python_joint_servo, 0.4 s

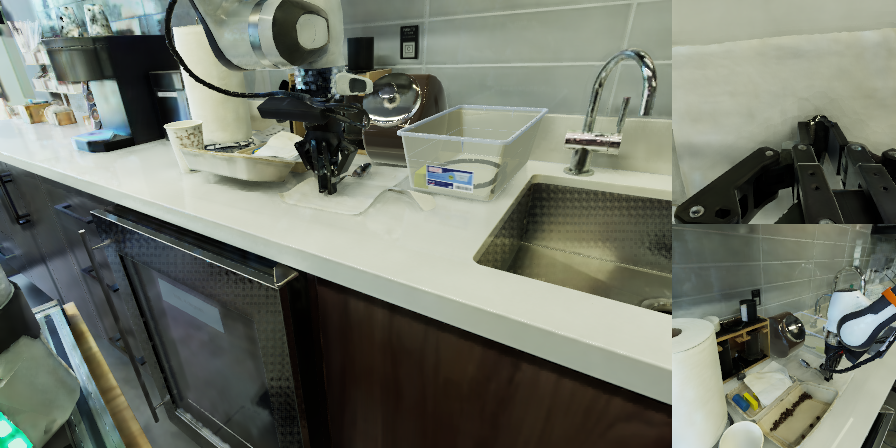R joints -2 14 9 -129 -4 144 0, 536 74 16, 0 0 -100, -18 98 0, 18. Camera 80 -450 264, 61 67 -43, 72 -69 -6
arm.servo_j([-0.027, 0.251, 0.159, -2.256, -0.078, 2.516, 0.004])
arm.gripper.move(0.018)

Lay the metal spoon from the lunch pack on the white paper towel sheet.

arm.servo_j([-0.018, 0.247, 0.153, -2.259, -0.079, 2.516, 0.017])
arm.gripper.move(0.000)
